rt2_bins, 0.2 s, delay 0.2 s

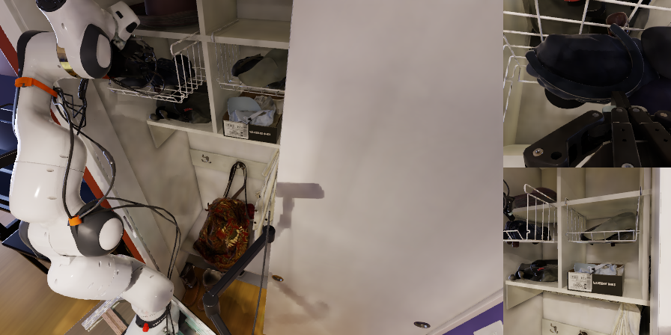R 426 270 309, 71 36 -61, -46 89 -2, 0. Camera -68 -495 575, 62 42 -66, 57 -82 0

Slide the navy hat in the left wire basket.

0 133 123 129 128 127 123 254
